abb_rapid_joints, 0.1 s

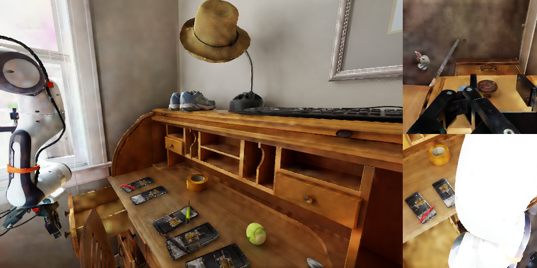R joints 6 42 17 -134 -104 165 134, 343 234 87, 15 -3 -99, 22 97 1, 49. Camera 232 -642 638, 78 60 -19, 61 -79 0
MoveAbsJ [6.2,41.9,17.5,-134.3,-104.0,164.8,134.5], vmax, fine, tool0;
g_MoveTo 49.1;

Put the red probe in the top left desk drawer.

MoveAbsJ [1.6,24.2,21.5,-146.4,-76.0,167.7,107.3], vmax, fine, tool0;
g_MoveTo 48.6;
